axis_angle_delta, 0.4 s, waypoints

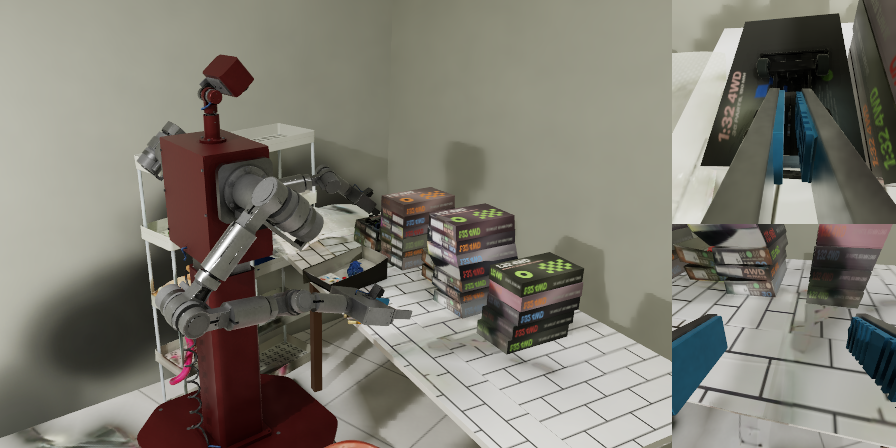R 288 -385 135, 94 1 -35, 1 -100 1, 74. L 710 210 143, 78 4 -62, -6 -99 -13, 7. Camera -668 -1443 879, 55 76 -34, 81 -59 0

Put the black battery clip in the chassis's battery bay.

right position: 0.0 0.2 -0.1; rotation: -0.84 0.52 0.13 0.1
left position: 3.0 1.2 -0.6; rotation: -0.52 -0.39 -0.76 4.8; gripper: 0.2
